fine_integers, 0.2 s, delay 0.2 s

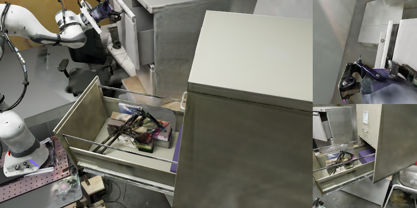R 663 245 678, 86 -29 42, 39 -15 -91, 88. Camera 391 -798 1022, 28 64 -71, 91 -41 -1
66298,24510,67829,-7685,10590,-16794,8759

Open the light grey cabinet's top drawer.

58543,24612,70641,-7096,10302,-16916,8757
